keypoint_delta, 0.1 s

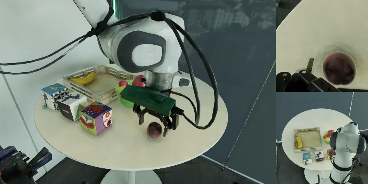R 63 353 378, -1 100 -1, -83 -1 55, 88. Camera 387, 2 49 87, 100 -3 0

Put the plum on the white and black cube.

R506507502497499504505500499
